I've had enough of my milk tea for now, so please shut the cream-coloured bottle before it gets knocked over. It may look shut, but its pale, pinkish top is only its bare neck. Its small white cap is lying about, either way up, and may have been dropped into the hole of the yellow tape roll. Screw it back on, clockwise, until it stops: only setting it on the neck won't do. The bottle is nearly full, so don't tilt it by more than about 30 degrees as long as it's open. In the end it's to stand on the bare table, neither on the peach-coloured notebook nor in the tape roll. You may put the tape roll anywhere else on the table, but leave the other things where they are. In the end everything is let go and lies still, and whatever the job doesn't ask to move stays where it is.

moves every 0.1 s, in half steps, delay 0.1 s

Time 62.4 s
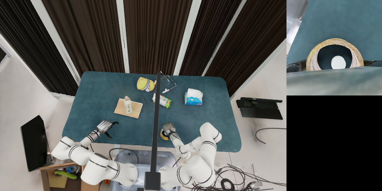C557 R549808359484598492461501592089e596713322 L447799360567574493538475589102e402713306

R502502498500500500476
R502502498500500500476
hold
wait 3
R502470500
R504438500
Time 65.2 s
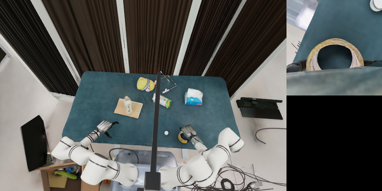C557 R584807353485598492461501592089e615702310 L447799360567574493538475589102e402713306

R496504502500500500518
R496502500500500500518
R496502498498500500514
hold
R496498502
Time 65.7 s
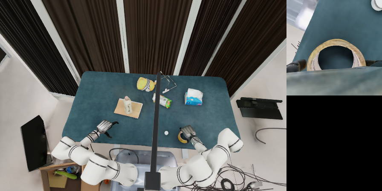C557 R584808353485598492462502592095e615703310 L447799360567574493538475589102e402713306

R496496504
R498498502
hold
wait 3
R494470500 L505492520496492494500
R488440503 L508486540493484486500
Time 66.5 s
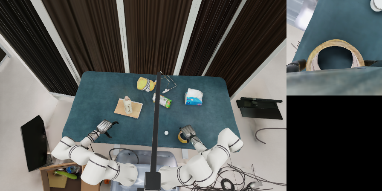C557 R584807353485598491461502592095e615702310 L447799361567574493537475589102e402713306

R488436507 L508484544493484486500
R466466510502498502500 L510486540493486488500
R441490511500494504500 L510484542493484488500
R423498512498492506500 L508482546493482486500
R452500507 L505490526496490492500
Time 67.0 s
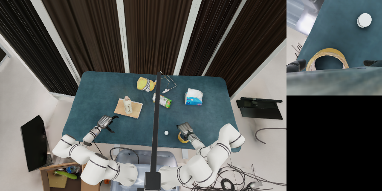C557 R575799355484598491459501591096e613696313 L449795371576565499521477595102e403711309

R452504507498494504500 L507488528496490492500
R443506513496492504500 L510486540493486488500
R433504516496490504500 L510482546493484486500
R439506525496482508460 L511480550491482484500
R440512535493474512460 L513478557491478480500
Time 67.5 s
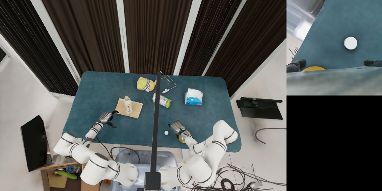C557 R560799358480597487452502588088e608698319 L451792380582557505507482598102e404710311

R467508528496480506475 L510484540495484488500
R481528519500486502500 L512486537493484488500
R481554517498486504500 L513482549489480483500
R486544509496490502500 L508482542493486488500
R498518502 L510486536493488488500
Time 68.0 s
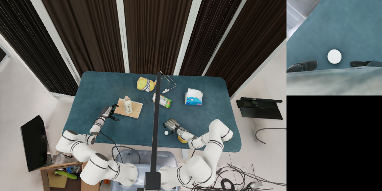C557 R552806364476595481439501579055e604700321 L454787391587546516488489599102e406709314

L510486538493486486500
L512482539493486486500
L509492522496492492500
L509492518498492494500
L507492520496492494500
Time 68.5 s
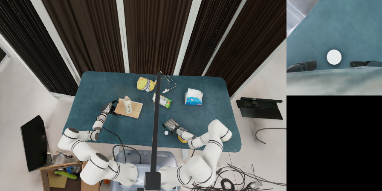C557 R552808364476595480439501579055e604702321 L455785399589540523477495597102e407708316

L509490520496494492500
L505492518498494494500
L505494514498494496500
L507496512
L509496512498496496500
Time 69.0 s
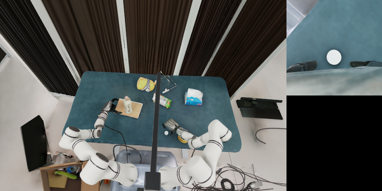C557 R552808364476595480439501579055e604702321 L456783403589536527471498596102e408708318

L505494514498496496500
L507494510498496496500
L504496506
L504498504
hold
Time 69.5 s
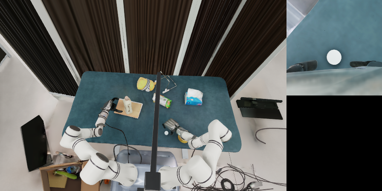C557 R552808364476595480439501579055e603702321 L456782405589535529468501595102e409707319

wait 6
R494518496500500500494 L522500507
R492532492500500500494 L539500514
R489534491 L547496514
R496520496 L526496507
R498510498 L520496507
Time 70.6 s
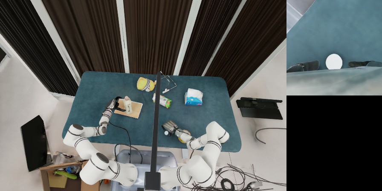C557 R550813363476595480439502579049e602707321 L463782407589535529469501595102e412708322

R500508500 L521498509
R500508500 L523498509
R500506500 L516498507
R500504498 L512498505
R500504498 L512498505
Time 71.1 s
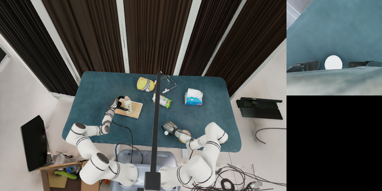C557 R550815362476595480439501579048e602709320 L468782409589535529469501595102e415709324

L510498505
R500504500 L510498505
R500504500 L510498503
R500502500502500500471 L506498502500500498460
R502500500502500500471 L502498502500500498460
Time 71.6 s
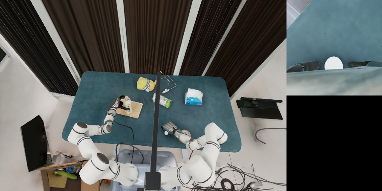C557 R550816362476595480439501579038e601710320 L471782410589535529469501595091e416710325

R502500500500500500491 L500500500500500500460
R502500500500500500494 L500500500500500500460
R502500500500500500494 L500500500500500500460
R500500502500500500494 L500498500502500500460
R500500502500500500504 L500498500502500500460
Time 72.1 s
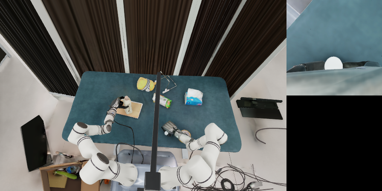C557 R550816362476595480439501579027e601710320 L471782410589534529469501595054e417710325

L498498500500500500460
hold
hold
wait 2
R492458504500494500500 L508478492500504500490
R482416509500488500500 L515456481500508500490
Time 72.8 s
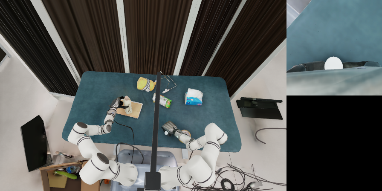C557 R550814362476595479438501578027e601708321 L471781409589535528470501595054e416709325

R471412520502482500500 L528464466502514500490
R465432522502478500500 L538482456504518500490
R461444518502474500500 L547498443502522500490
R475464513502482500500 L528498464500514500490
R475464515502482498500 L526494469502512500490
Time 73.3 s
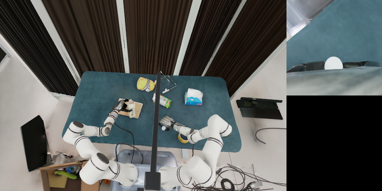C557 R542797366479595476426500567027e600692325 L480777398593535515484501599054e413705324

R469456518500480498500 L536496456502518500490
R461442526504474500500 L549498443500522500490
R477462517504482498500 L530498464500514500490
R477464517504482496500 L528498464502514500490
R467454516500478500500 L538498454502518500490
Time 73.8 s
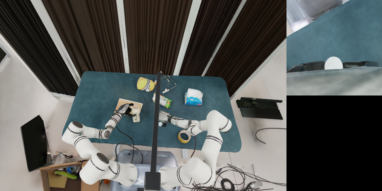C557 R535787369483595473416501555027e596683327 L488777388594535502497501600054e412704323

R461442526504472500500 L547500441500522498490
R477464519506480498500 L530498464500514498490
R475462517506480498500 L521506479500510500490
R467454516500478498500 L519510483502508500490
R457440524504472500500 L523514477502510500490
